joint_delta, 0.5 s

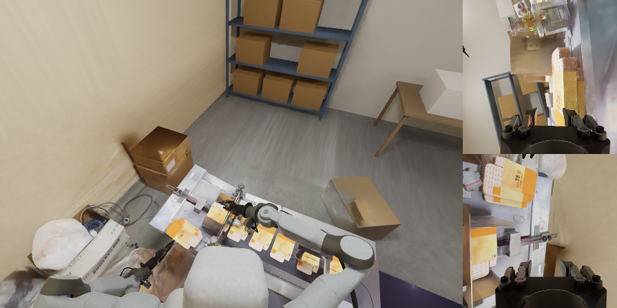R joints 42 39 -87 108 -8 6 -13, 543 37 345, 43 74 -51, 9 53 84, 49. L joints 14 -10 87 -97 33 20 -56, 391 316 134, 85 -51 -16, 0 29 -96, 44. Camera -58 -47 1362, 70 4 -71, 8 -100 1

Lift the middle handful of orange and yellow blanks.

R500500500500500500500501 L607436435587458508425501
